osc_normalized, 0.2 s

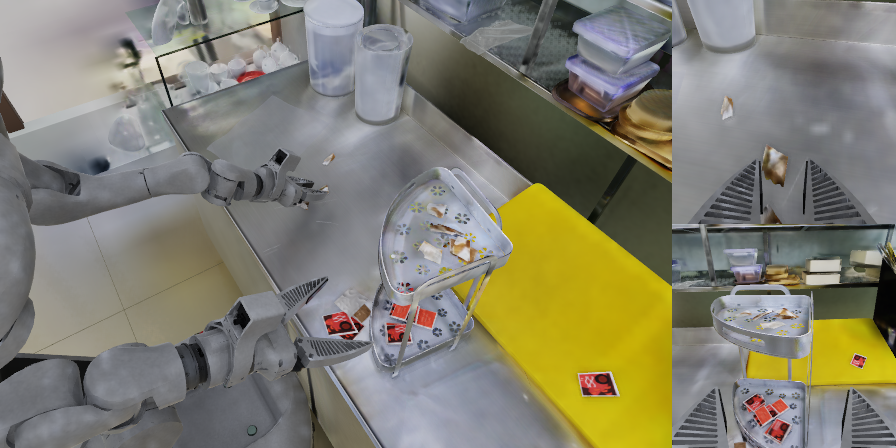R 330 -258 318, 92 0 -38, -2 -100 -3, 119. L 557 214 48, 75 15 -64, 20 -98 1, 43. Camera 126 -553 983, 34 53 -78, 84 -54 0

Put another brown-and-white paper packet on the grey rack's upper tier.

[0.000, 0.000, 0.000, 0.000, 0.000, 0.000, -0.98, 0.010, 0.031, -0.037, 0.003, 0.010, 0.040, 0.27]
